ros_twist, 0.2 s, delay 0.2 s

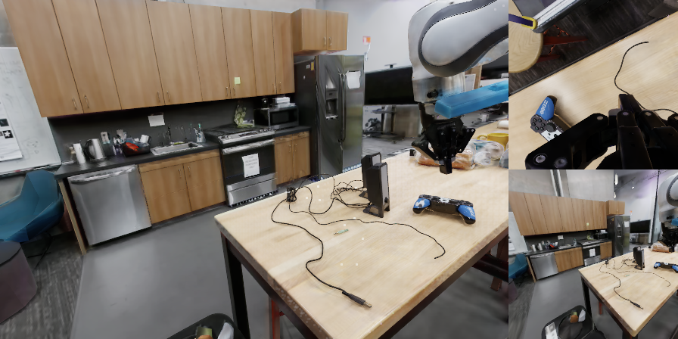R 275 -99 216, -14 -15 -98, 51 84 -20, 4. Camera 62 553 422, 81 -51 -30, -55 -83 -9

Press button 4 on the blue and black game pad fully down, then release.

twist: {linear: {x: 0.019, y: -0.142, z: -0.038}, angular: {x: 0.09, y: -0.07, z: -0.43}}
gripper: {position: 0.000}
